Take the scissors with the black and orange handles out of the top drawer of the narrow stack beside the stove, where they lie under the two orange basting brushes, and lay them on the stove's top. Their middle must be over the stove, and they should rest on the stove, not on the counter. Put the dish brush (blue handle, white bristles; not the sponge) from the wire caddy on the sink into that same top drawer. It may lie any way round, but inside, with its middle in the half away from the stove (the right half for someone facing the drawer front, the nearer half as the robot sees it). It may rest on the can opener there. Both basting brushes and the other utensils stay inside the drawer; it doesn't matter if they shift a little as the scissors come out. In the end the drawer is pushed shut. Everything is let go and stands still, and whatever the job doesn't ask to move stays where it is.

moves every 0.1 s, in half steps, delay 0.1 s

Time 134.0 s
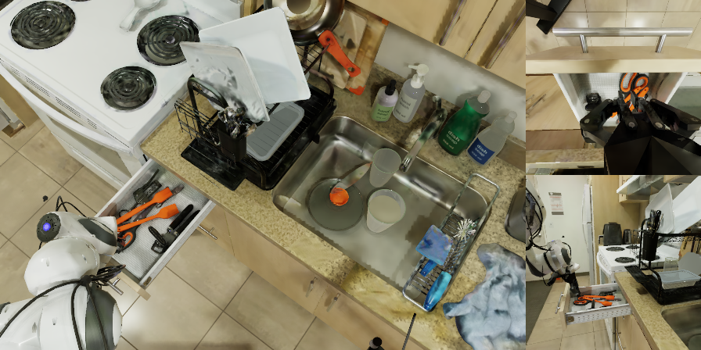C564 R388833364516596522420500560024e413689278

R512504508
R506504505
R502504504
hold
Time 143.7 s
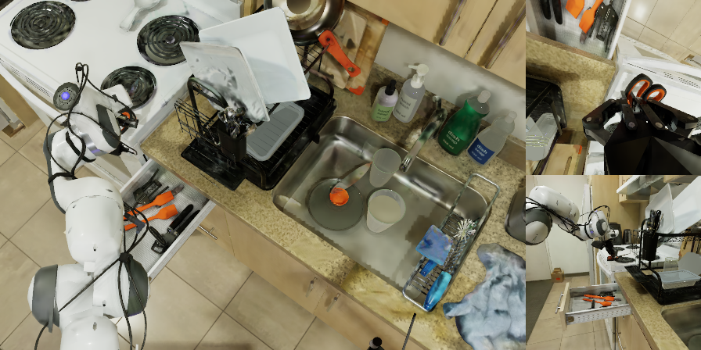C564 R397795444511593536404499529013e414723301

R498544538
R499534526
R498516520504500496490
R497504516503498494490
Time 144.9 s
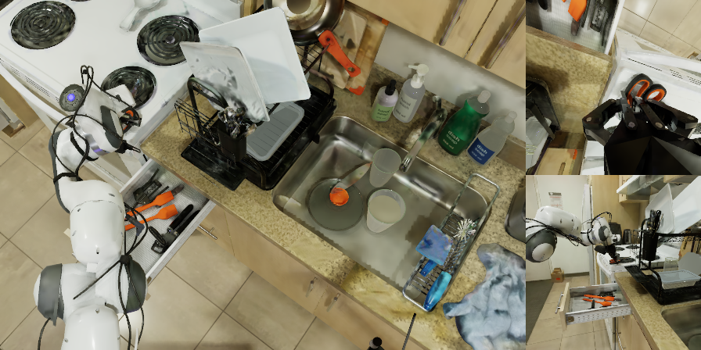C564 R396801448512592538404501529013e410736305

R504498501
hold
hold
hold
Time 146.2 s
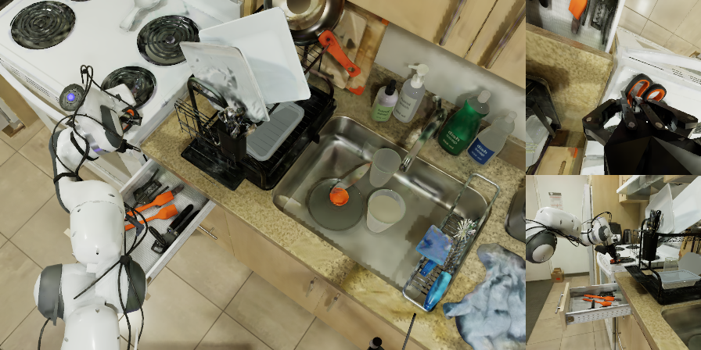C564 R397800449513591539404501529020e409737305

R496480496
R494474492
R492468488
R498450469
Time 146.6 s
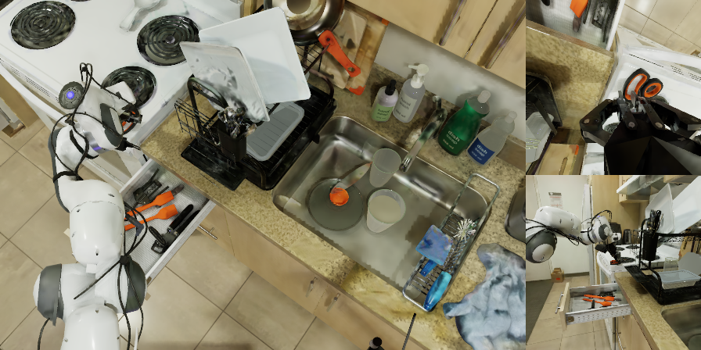C564 R397797449513591539404501529024e410735305

R506436449496502502500
R525436407492506503500
R527454406493508505500
R543462372492512506500
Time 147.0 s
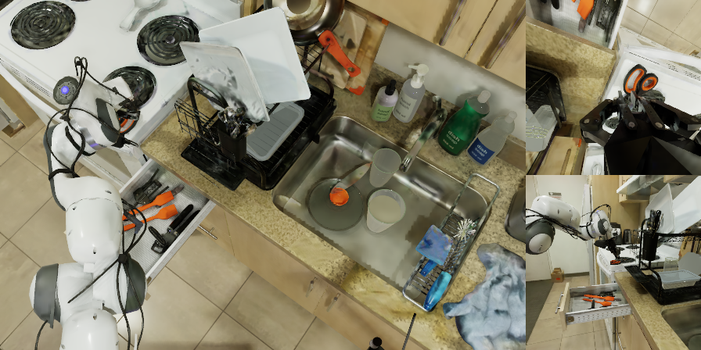C564 R400788445514591538405502530024e414724301

R556468338492516506508
R570468305490518508508
R590470283489522506509
R600488262486522504500
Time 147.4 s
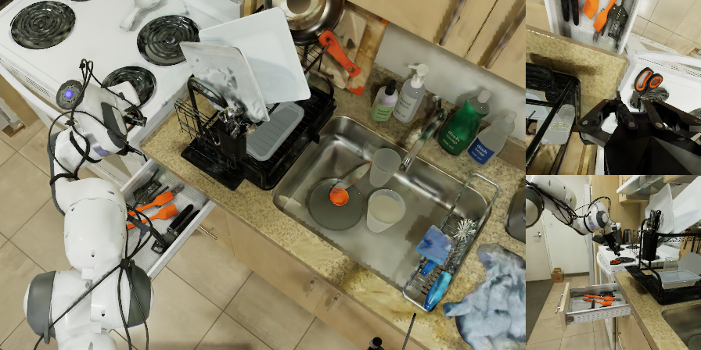C564 R411777432514591538407500536033e422703289

R613518257485522502505
R620530267486522501500
R637524293493522499500
R651510316497520497500
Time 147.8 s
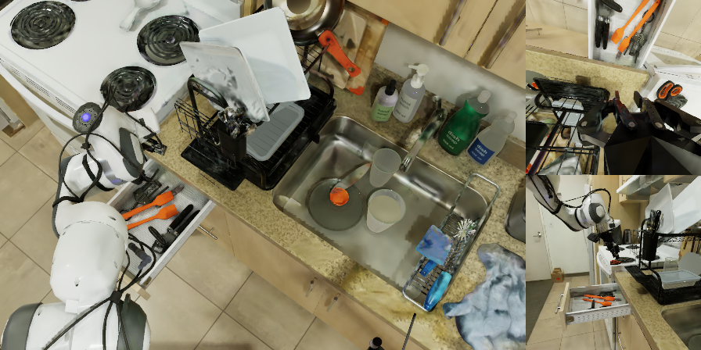C564 R429778405518594529410503544038e425685271

R658504333500518497500
R659502344501518496500
R659504355501516496500
R658506365501516496500
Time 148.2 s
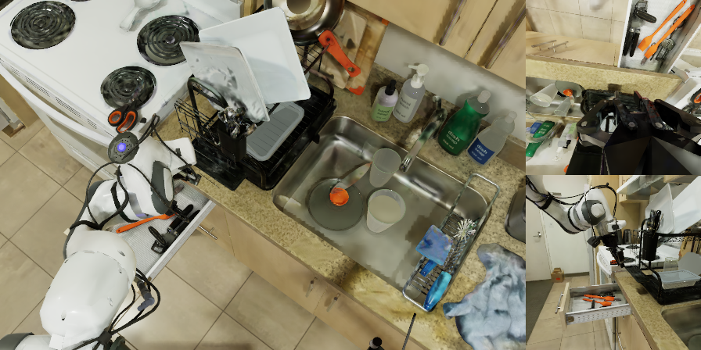C564 R456778385524594526415507552038e426678258

R659508377503514497506
R661508386503512497506
R664510398501510496500
R666512405501508496500
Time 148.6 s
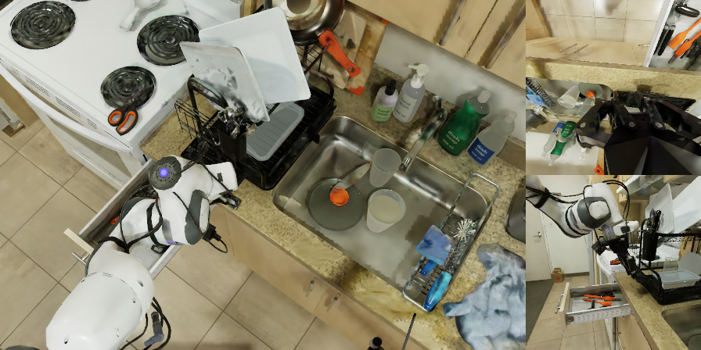C564 R483779370529593523419512557044e427675252

R668514417501506496500
R669518428501504496500
R672524442501502496500
R679528456501502496500
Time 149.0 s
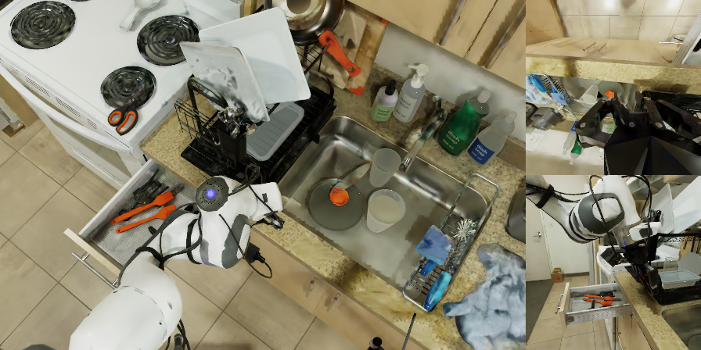C564 R510779356534592519421517558044e433676250

R685530467501502496500
R690530471501500496500
R694530472500500494500
R697530475500500494500
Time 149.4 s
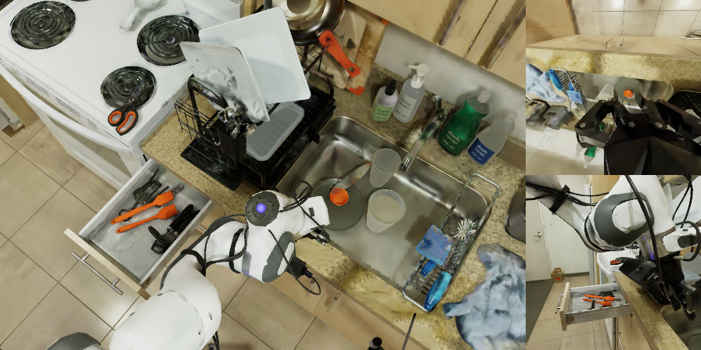C564 R537782348538591516422522558044e443681253

R695532474
R694534472501500496500
R689540466
R686542460503500497500
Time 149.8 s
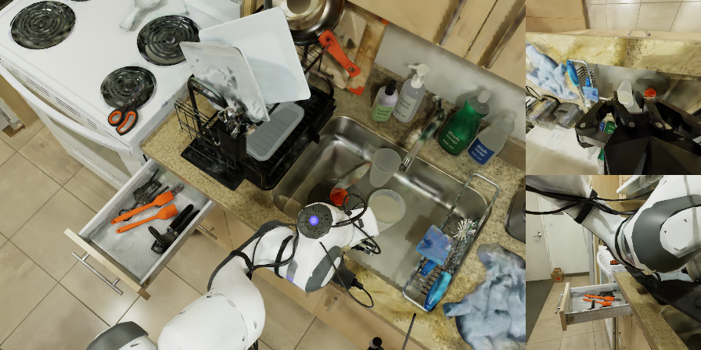C564 R565785341542590515422527557044e456690256

R682548456
R679550451
R674552449507502501500
R671554447507500501500
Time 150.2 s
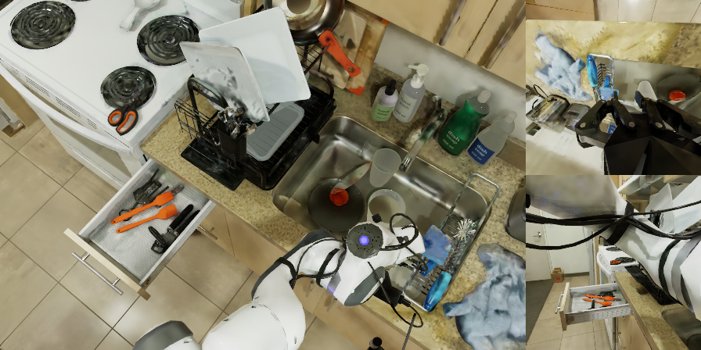C564 R591791332543589514423529557044e469703257

R652550456510500501500
R634546464510500501500
R601534480510500501500
R573524493510502501500
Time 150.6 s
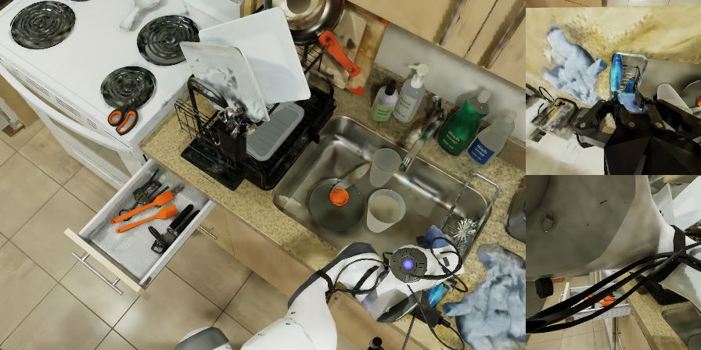C564 R610797323544589514423529556044e480718256

R544514505509502502500
R525508509509502502500
R513504509509500502500
R509504505507500504500
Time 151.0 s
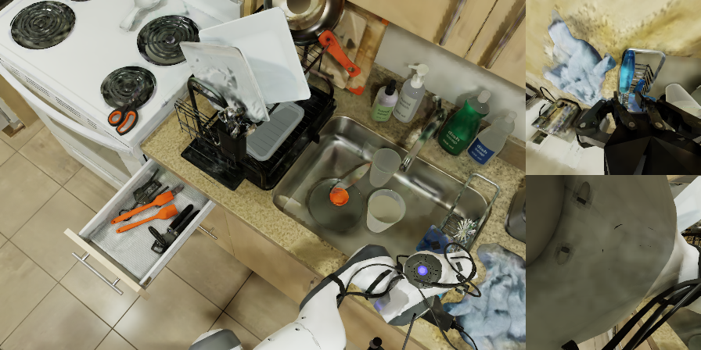C564 R615798323545588515423529556044e483726256

R504504504507502504500
R504504501507502504500
R503506500506502503500
R501506499
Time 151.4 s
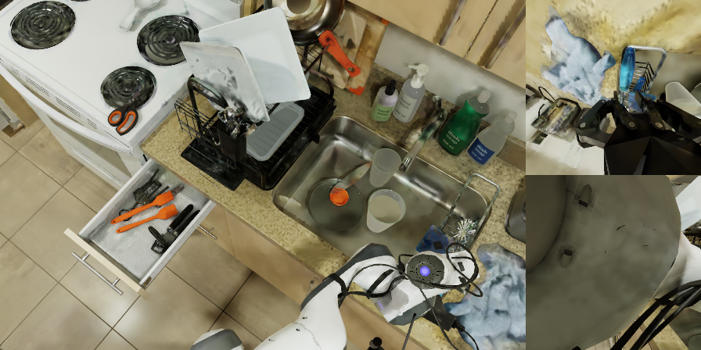C564 R616799324544588517423527557044e483727257

hold
hold
hold
hold
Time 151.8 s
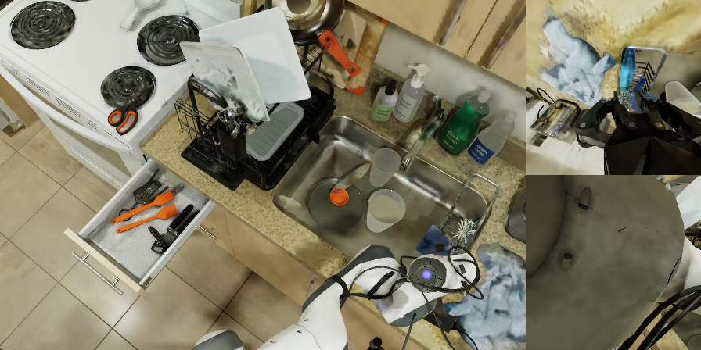C564 R616799324543588518423526558044e484728256

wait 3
R500508497
R498518496
R498538496
R498556493
R505560494501502499500
R510558495
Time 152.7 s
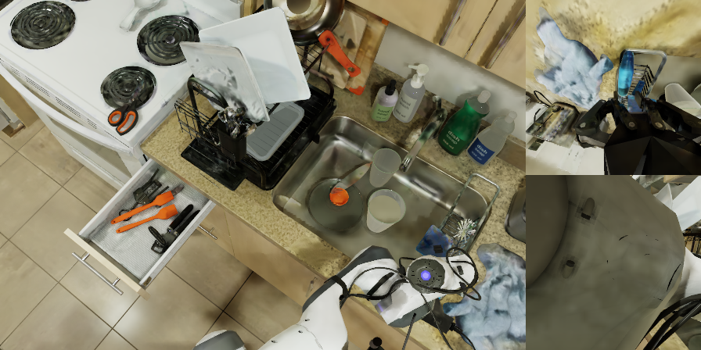C564 R615805323542589517422525558044e484730256

R514546496
R517536499
R518520500
R517508502
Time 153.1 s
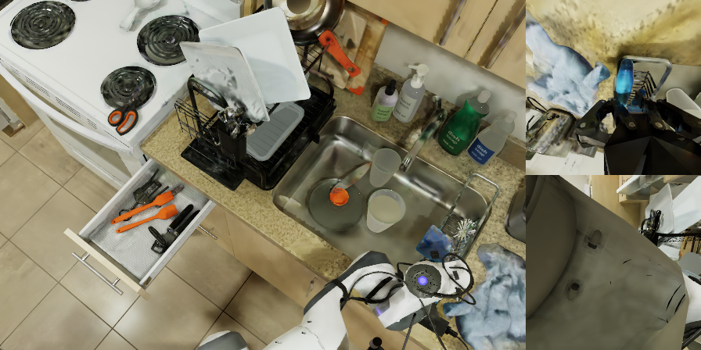C564 R615812323541590517423524558044e485733256

R514502502
R511498502
R511498502500500494460
R509500502498500496460
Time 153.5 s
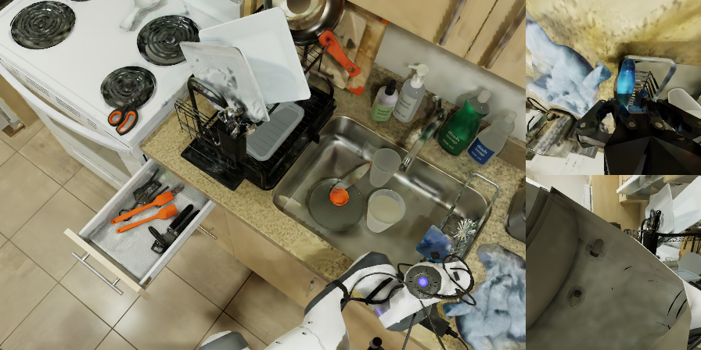C564 R616812323542589518423525559041e485735257

R506502503500500497460
R502502504499500499468
R500502503500500500476
R499502501500500500477
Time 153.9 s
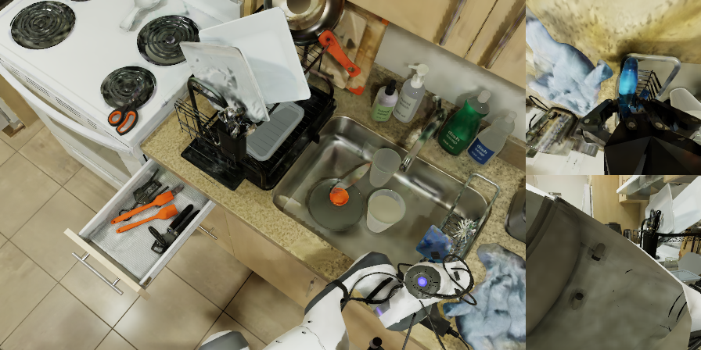C564 R617812323543588517423526558023e485736257

R499502499500500500477
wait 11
R496502499
R496502499
R496502499
R496502499
R496502499
R496502499
R494490497
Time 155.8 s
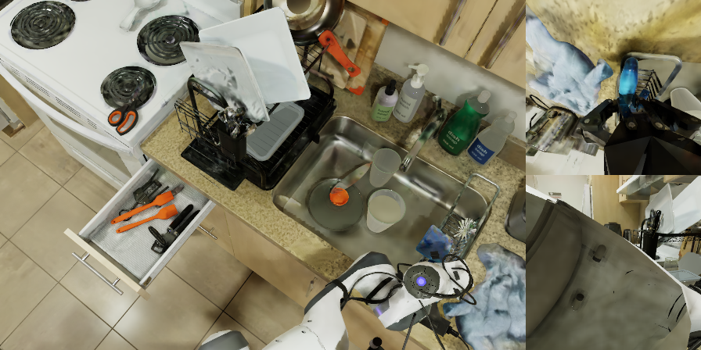C564 R618812323544588518423527559023e485736257

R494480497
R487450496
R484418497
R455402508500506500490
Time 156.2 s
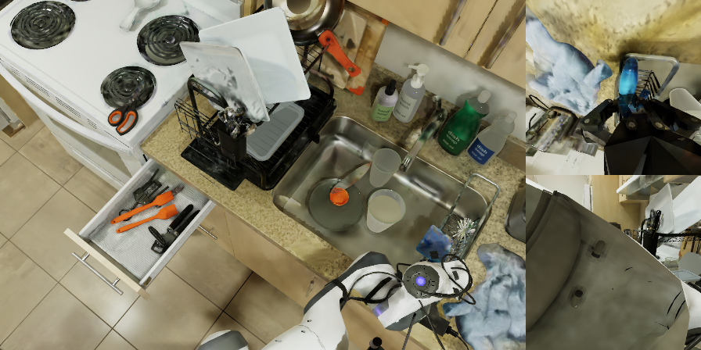C564 R616810323544588517423527558023e484732257

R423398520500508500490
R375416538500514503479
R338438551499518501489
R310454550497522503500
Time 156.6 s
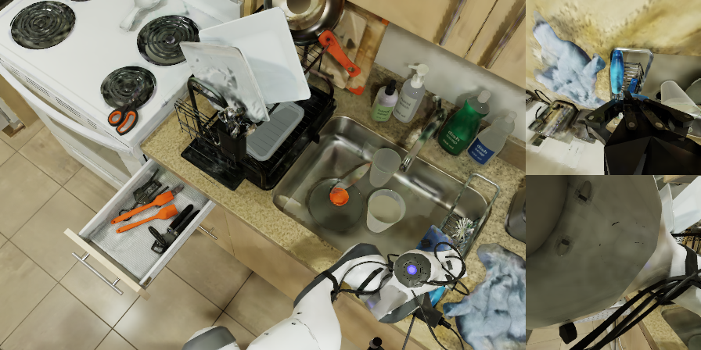C564 R605799329544588517425525561000e478718258

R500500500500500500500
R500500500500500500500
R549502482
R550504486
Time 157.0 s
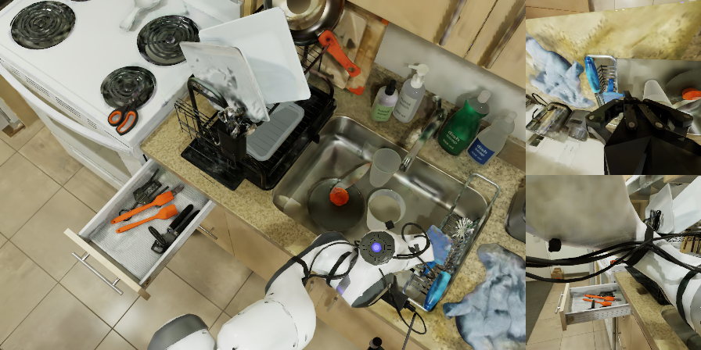C564 R594799331543589514427525563000e472708261

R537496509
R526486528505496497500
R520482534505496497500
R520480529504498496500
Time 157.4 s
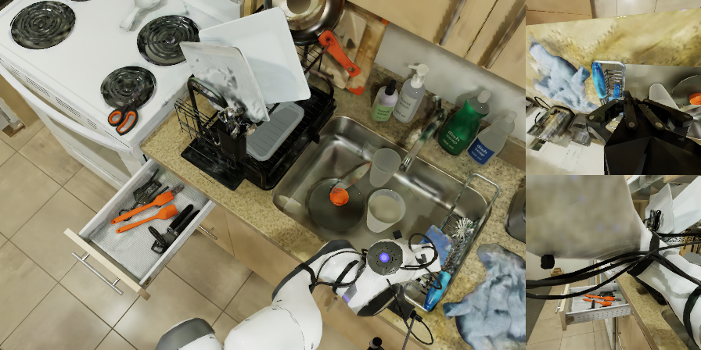C564 R596801330542589515426525563000e474710260

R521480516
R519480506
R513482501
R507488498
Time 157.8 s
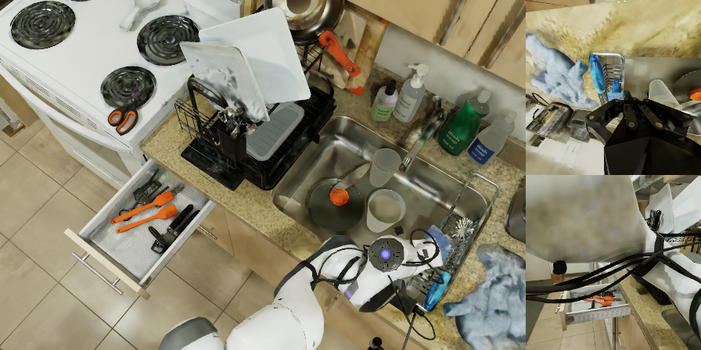C564 R598799333544588516426525563000e474712260

R500496497
R496500496
R494502497
R494502497
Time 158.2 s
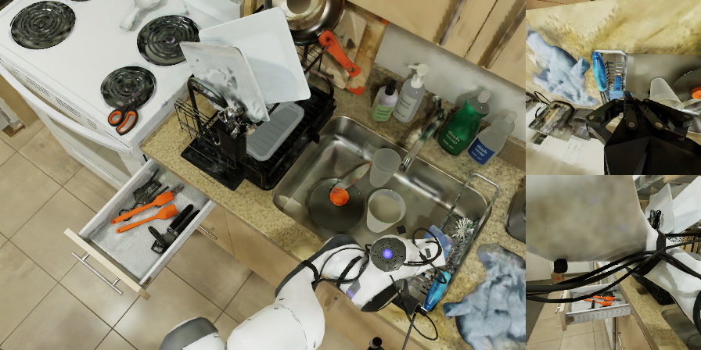C564 R599798333544588516427525563000e475712260

R496502499
hold
hold
R508500494500498500514
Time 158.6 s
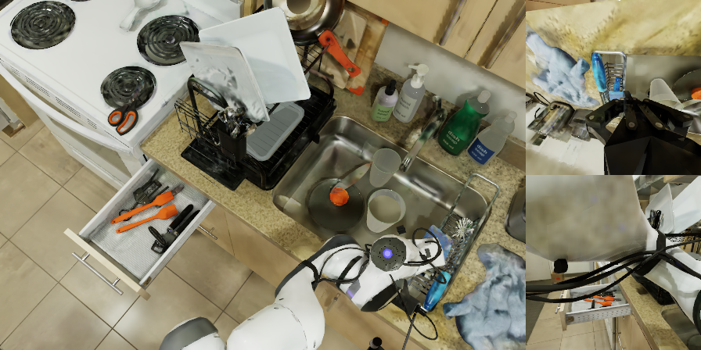C564 R599799332544588516427525563000e475712260

R519500490500496500506
R550500477501492499525
R580500467503488497516
R605514460503486497535
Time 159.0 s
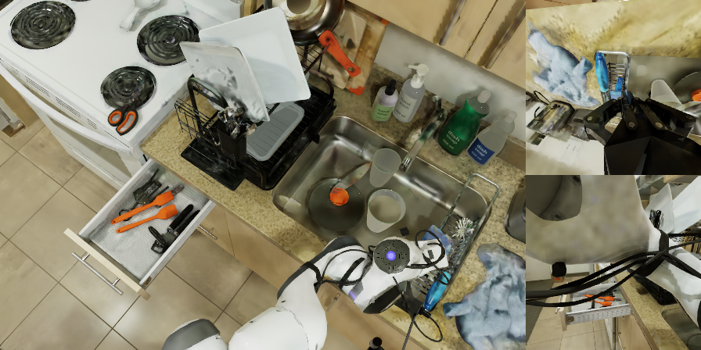C564 R602798330544588516424526560018e477715259

R618526461504486496526
R602546476505490497518
R580558494505494497509
R557560511505498497500
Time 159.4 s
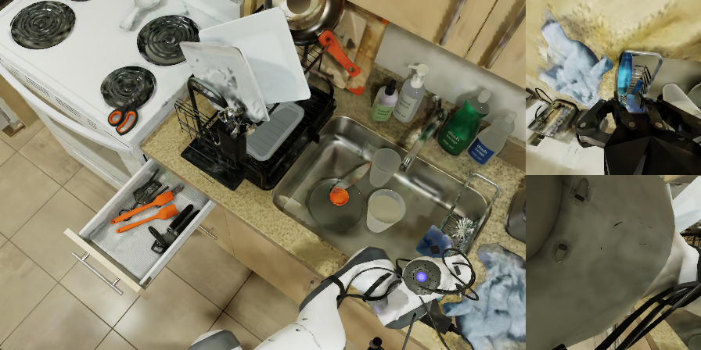C564 R616803322543588518421527556044e483727256

R541554520505498497500
R531542522505498497500
R525532520
R519516517
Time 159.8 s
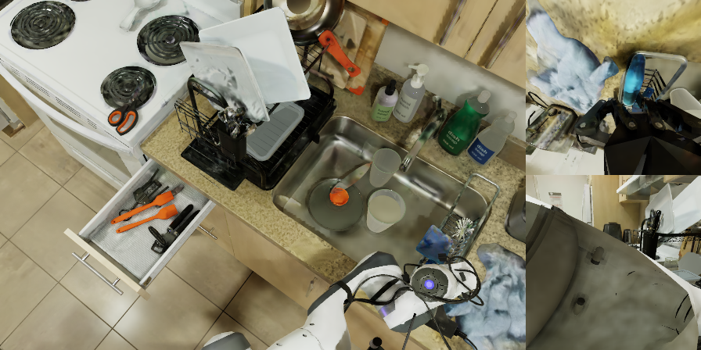C564 R620811322543588519421526556044e486741257

R514506515
R509500514
R506496514e499532507
R505496512503500500460
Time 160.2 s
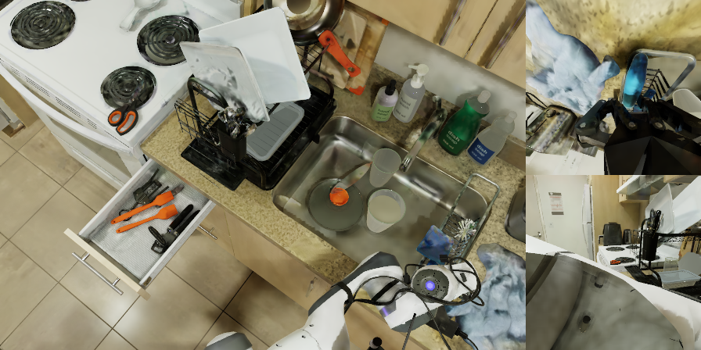C564 R621812323543588519421526556044e486747258

R503496511503500500460
R503498508501500499460e499516504
R502500507503500497468e500504503
R500502503501500499476
